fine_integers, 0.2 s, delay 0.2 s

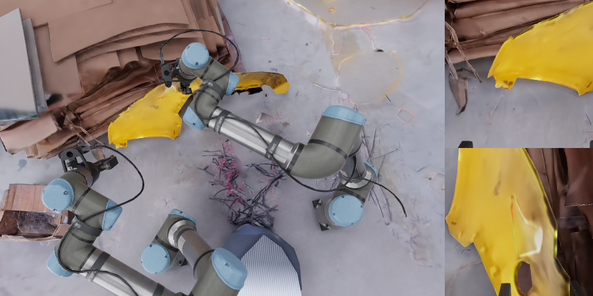R 638 111 347, 28 35 -89, 95 -1 30, 48. L 375 436 428, 51 1 -86, 1 -100 -1, 88. Camera 46 -30 1387, 26 4 -96, -24 -97 -10
63766,11100,34708,-20875,-21801,-7176,4792,37451,43647,42836,-30241,-69,-8268,8757

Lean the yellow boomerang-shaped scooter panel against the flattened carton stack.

63426,10657,35935,-20872,-21800,-7187,4834,37452,43649,42842,-30240,-69,-8268,8760
